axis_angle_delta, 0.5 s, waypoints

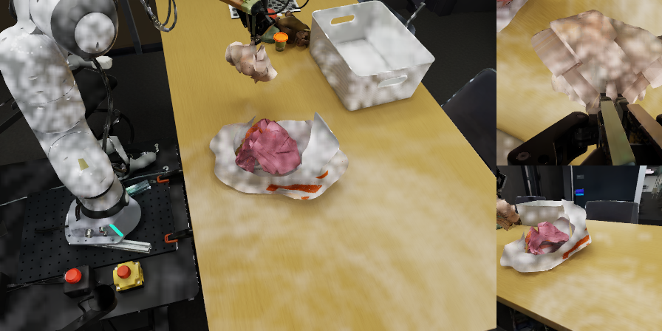R 502 323 248, 3 -2 -100, -57 82 -4, 9. Camera 296 -565 879, 12 57 -82, 98 -20 0

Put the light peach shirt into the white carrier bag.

position: 0.0 0.6 1.2; rotation: 0.45 0.75 0.48 2.6; gripper: 0.0
